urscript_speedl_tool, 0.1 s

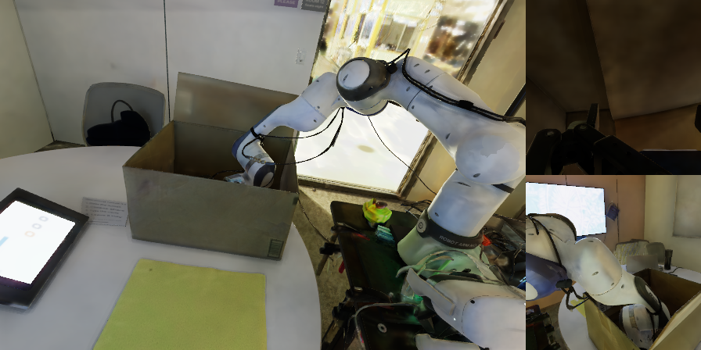R -171 507 607, -78 0 -63, -6 -99 9, 86. Camera 628, 8 52 85, 99 -15 0

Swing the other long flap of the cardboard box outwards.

speedl(in_tool([0.007, -0.001, 0.005, 0.00, 0.00, 0.00]), a=5)
rq_move(2)
